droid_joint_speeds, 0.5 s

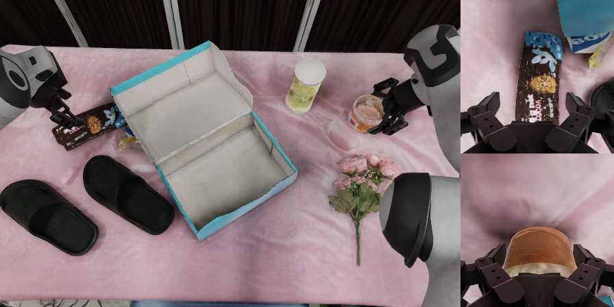R joints -7 59 -18 -71 46 108 1, 687 -381 18, -3 50 -87, -100 -6 0, 85. L joints 23 29 -7 -111 -23 143 46, 625 396 89, 17 -25 -95, -82 -57 1, 85. Camera 217 -12 850, 38 1 -93, 5 -100 1

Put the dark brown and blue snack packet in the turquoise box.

[0.00, 0.00, 0.00, 0.00, 0.00, 0.00, 0.00, 0.52, -0.23, 0.13, 0.13, 0.03, 0.29, 0.09, -0.29, 0.00]
